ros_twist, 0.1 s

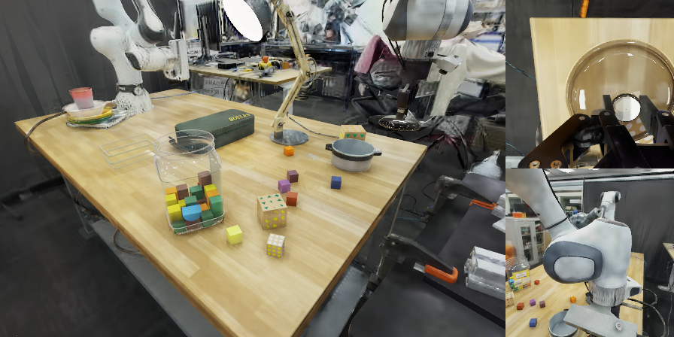R 405 -373 129, 1 0 -100, -11 99 0, 31. Camera 115 524 395, 65 -58 -49, -67 -74 -2

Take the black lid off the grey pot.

twist: {linear: {x: 0.000, y: -0.020, z: -0.138}, angular: {x: 0.00, y: 0.00, z: 0.00}}
gripper: {position: 0.000}
